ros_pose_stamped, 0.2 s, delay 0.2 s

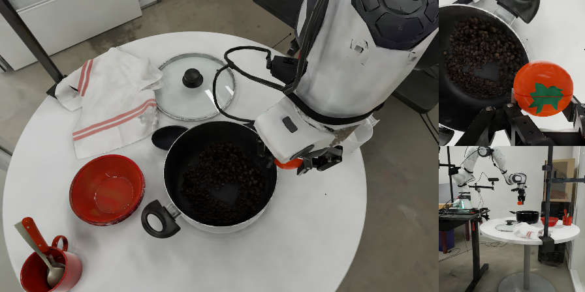R 588 143 180, 2 -5 -100, -53 85 -5, 54. Camera 819 209 663, -31 -33 -89, -73 69 0
pose: {position: {x: 0.5877, y: 0.1433, z: 0.1803}, orientation: {x: -0.275, y: 0.961, z: -0.027, w: 0.004}}
gripper: {position: 0.0537}

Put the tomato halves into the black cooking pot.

pose: {position: {x: 0.6544, y: 0.1165, z: 0.1349}, orientation: {x: -0.282, y: 0.959, z: 0.000, w: 0.000}}
gripper: {position: 0.0133}
